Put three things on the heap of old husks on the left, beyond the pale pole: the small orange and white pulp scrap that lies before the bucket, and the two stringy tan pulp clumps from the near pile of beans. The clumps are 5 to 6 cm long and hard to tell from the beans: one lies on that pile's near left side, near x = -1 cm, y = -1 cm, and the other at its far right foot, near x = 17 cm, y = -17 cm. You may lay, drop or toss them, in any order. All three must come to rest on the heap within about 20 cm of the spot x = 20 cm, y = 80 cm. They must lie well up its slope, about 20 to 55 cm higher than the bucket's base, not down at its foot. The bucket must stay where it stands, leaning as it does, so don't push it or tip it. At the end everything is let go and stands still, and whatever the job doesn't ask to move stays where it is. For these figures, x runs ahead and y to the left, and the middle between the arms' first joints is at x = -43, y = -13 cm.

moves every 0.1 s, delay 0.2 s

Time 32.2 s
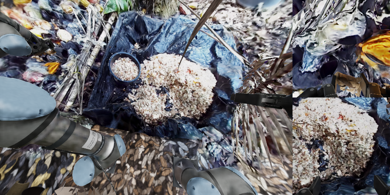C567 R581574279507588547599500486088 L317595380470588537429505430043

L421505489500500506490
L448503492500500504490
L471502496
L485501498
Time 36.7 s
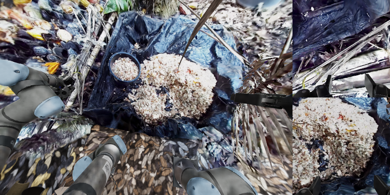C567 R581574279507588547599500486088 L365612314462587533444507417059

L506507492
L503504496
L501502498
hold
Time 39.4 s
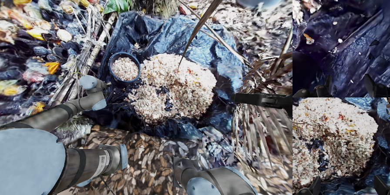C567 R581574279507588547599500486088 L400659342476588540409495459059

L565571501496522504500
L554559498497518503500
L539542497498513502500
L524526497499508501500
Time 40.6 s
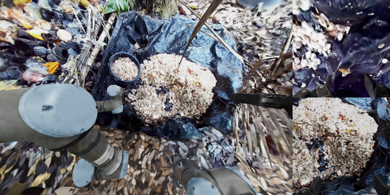C567 R581574279507588547599500486088 L425687344484590541401488488059

hold
L498502505501495499500
L497505509501490499500
L497505508501490499500
L497507510501488499500
L498508510501487499500
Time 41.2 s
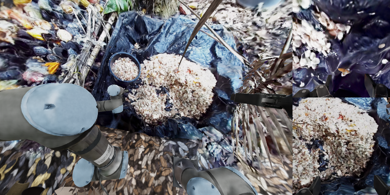C567 R581574279507588547599500486088 L425687345483589541402489484059

L498508510501488499500
L498508510501487499500
L498508510501488499500
L498507509501488499500
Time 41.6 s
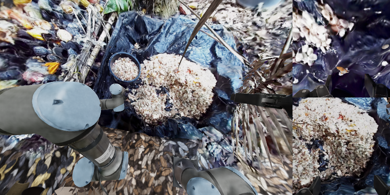C567 R581574279507588547599500486088 L424689348480589540404490474059

L498507508501489499500
L498506508501490499500
L498506507500491499500
L498506506500492499500
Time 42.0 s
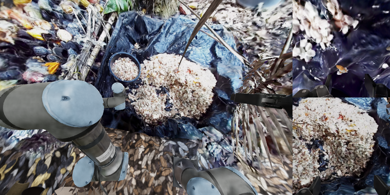C567 R581574279507588547599500486088 L423691350476589539407491465059

L499505506500493499500
L499505505500493499500
L499504505500494499500
L499504504500495499500
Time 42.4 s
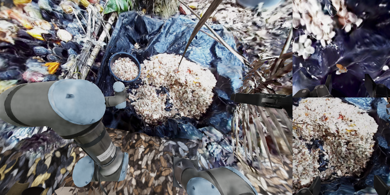C567 R581574279507588547599500486088 L423692352474589538410492458059

L499503503500495500500
L499503503500496500500
L499503503500496500500
L499503503500496500500
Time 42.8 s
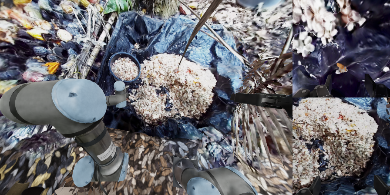C567 R581574279507588547599500486088 L423693353473589537412492454059

L500503503500496500500
L500503503500496499500
L500503503500496499500
L499503503500496499500
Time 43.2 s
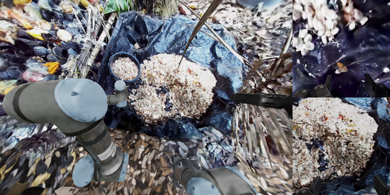C567 R581574279507588547599500486088 L422693354472589536413492451059

L499503502500496500500
L499503502500496500500
L499503502500496500500
L500502502
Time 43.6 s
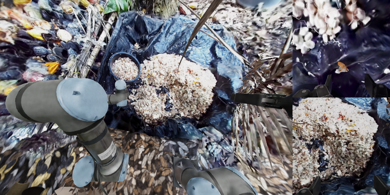C567 R581574279507588547599500486088 L422694354471589535415493448059

L500502501
hold
hold
hold
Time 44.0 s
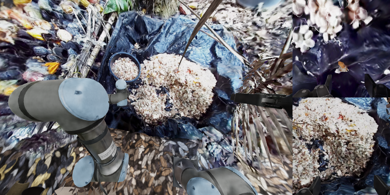C567 R581574279507588547599500486088 L422694355470589535416493446059

hold
L499505502505497499500
L497510505510494498500
L496515508515491497500
L495518509518488497500
L493519510520487497500
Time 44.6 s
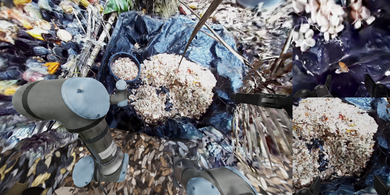C567 R581574279507588547599500486088 L422695356470588537418496444059

L492519511521486496500
L494517509516489497491
L495515507511493498491
L496512504506496499484
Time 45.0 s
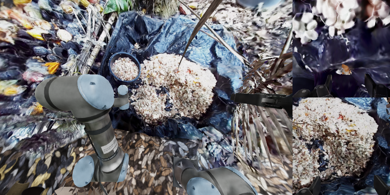C567 R581574279507588547599500486088 L421700358468582547424507435059

L497509504503498499484
L498507503502499500482
L498507502501500500486
L499506501500500500482
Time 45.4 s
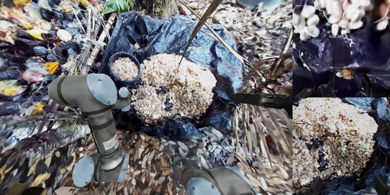C567 R581574279507588547599500486088 L420703360466579551427513433048

L500500500500500500486
L500500500500500500489
L499500499500500500492
L502497498
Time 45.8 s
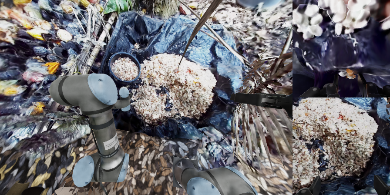C567 R581574279507588547599500486088 L421703361467578553427514433035

L501497497
L501492496
L502492498
L502492499
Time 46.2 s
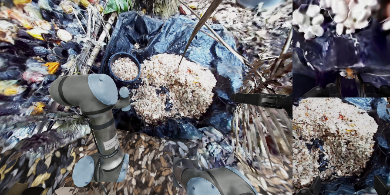C567 R581574279507588547599500486088 L421702360467578552427514433029

L501494500
L501496500
L500497500
L500497500
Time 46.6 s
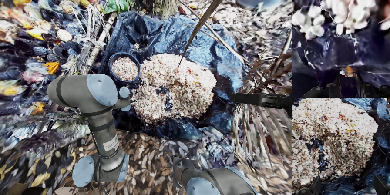C567 R581574279507588547599500486088 L422701360467579552427514433029

hold
hold
hold
hold
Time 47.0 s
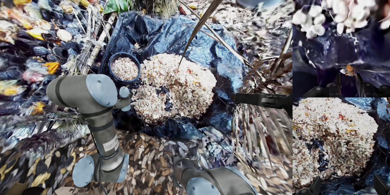C567 R581574279507588547599500486088 L422700360467578552427514433029

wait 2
L499502500
L498502501499499500500
L498503501
L497503501
L497503501
L497503500
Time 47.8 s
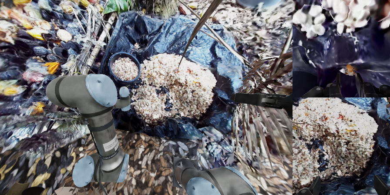C567 R581574279507588547599500486088 L422700360467579552427514433029

L497504500
L497504500
L497505501
L497504501
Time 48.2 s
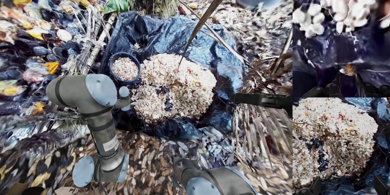C567 R581574279507588547599500486088 L421701360466579552427513432029

L497504501
L498503501
L498503500
L499502500
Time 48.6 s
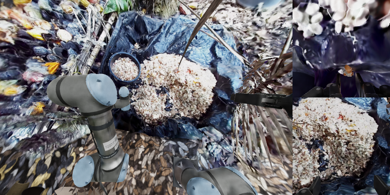C567 R581574279507588547599500486088 L420702360466579552428513432029

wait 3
L500502500499500501494
L499503501500500501494
L499503501500500501494
L499503500500500501490
L500503500500500500494
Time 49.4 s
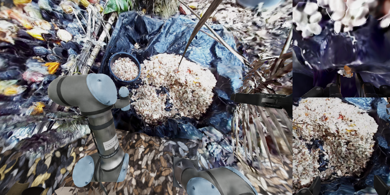C567 R581574279507588547599500486088 L420702361466579551428513432027

L500503500
L500504500499500500495
L500505499
L500505499
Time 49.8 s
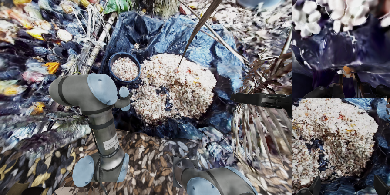C567 R581574279507588547599500486088 L419703361466578552428513432020

L500505498
L500506497
L500504496
L500504495
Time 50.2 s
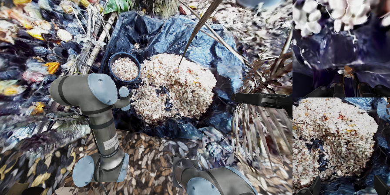C567 R581574279507588547599500486088 L419702361465578552428513432018

L500504496499500500483
L500504496499500500483
L500504496499500500483
L500504497
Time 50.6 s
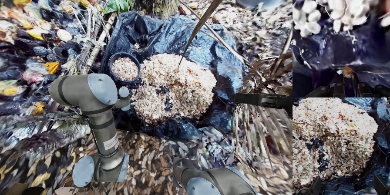C567 R581574279507588547599500486088 L419703361465578552428513432018

L500503497499500500489
L500502497499500500489
L500502497499500500489
L500502497
L500502497
L500502498
L500502498
L500502498
L500502498
L500502498
L500502498
L500502498
L500502498
L500502498
L500502498
L500502498
L500502498
L500502498
L501502498
L501502498
L502497494496505500490
L503493490493511501490
L505489487491515502490
L505484485490518504490
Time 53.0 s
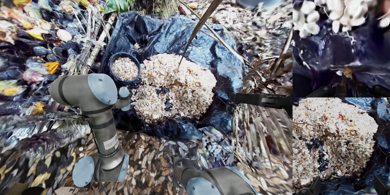C567 R581574279507588547599500486088 L419703360466579551427512433012

L505482484490520505490
L505480484490520505490
L504480484489521505490
L504480483489521505490
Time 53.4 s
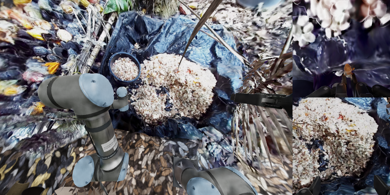C567 R581574279507588547599500486088 L420700357471582549418505443012

L503480483489521505490
L503481483489521505490
L502481482489521505490
L502481482489521505490
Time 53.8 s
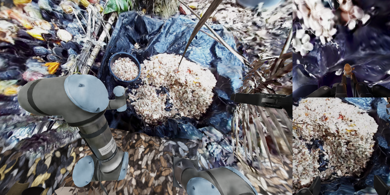C567 R581574279507588547599500486088 L421696353476585546409497458012

L501485486492516504490
L501489490495511503490
L500493494497506502490
L500496497499503501490
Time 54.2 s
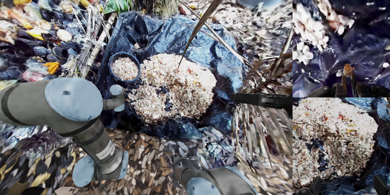C567 R581574279507588547599500486088 L422692349479588542404490474012

L500497498
L500498499
hold
hold
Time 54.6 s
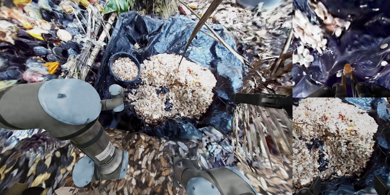C567 R581574279507588547599500486088 L422691348480589541403488478012

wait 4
L496496501500498499490
L486484502500495499490
L470465501501491498490
L452443499502485497490
L434422493503479496490
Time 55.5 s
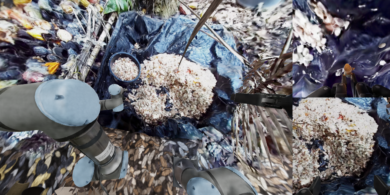C567 R581574279507588547599500486088 L421689348480589541403489477012

L420404483504474495490
L435422483503479496490
L429413471504476495490
L427408459504474495490
